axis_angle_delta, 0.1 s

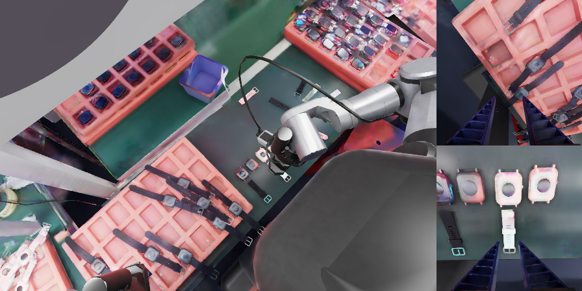R 174 -263 43, 0 0 -100, 0 -100 0, 31. L 207 249 167, 0 0 -100, 87 -49 -1, 44. Camera 176 39 862, 24 -23 -94, -70 -71 0

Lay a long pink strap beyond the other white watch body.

right position: 0.3 -2.3 0.1; rotation: -0.02 -0.02 1.00 2.4; gripper: 3.3
left rotation: -0.89 -0.10 0.45 0.1; gripper: 4.4
